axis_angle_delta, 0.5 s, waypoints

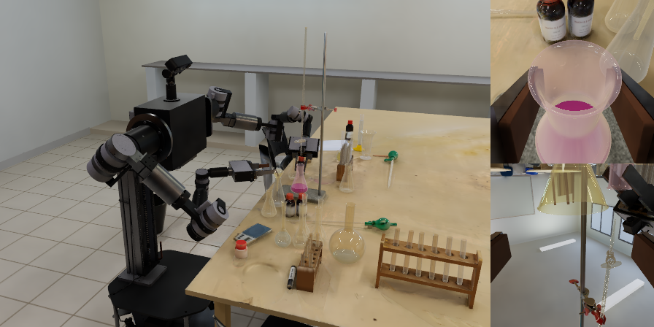R 410 90 177, 85 53 0, -53 85 0, 71. L 515 238 140, 8 -81 -58, -99 -11 1, 34. Camera 951 -1674 874, -32 88 -34, 94 35 0

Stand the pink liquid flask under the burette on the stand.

right position: 0.0 0.0 0.0; gripper: 7.1
left position: -0.1 0.0 -0.7; gripper: 5.4
